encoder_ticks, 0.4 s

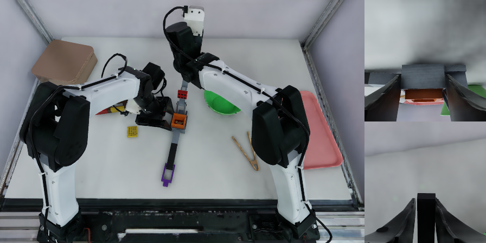R joints 35 130 109 -4 43 17, 561 -38 178, 94 -17 -30, -17 -99 1, 20. L joints -29 123 87 -50 14 -108, 346 41 27, -4 -25 -97, 98 -18 1, 58. Camera 1 4 715, 44 -2 -90, 0 -100 2
2445,3525,3285,2004,2533,2243,20,1723,3447,3041,1478,2203,820,58

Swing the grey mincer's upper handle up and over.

2432,3541,3274,2061,2547,2228,14,1723,3447,3043,1474,2207,828,47
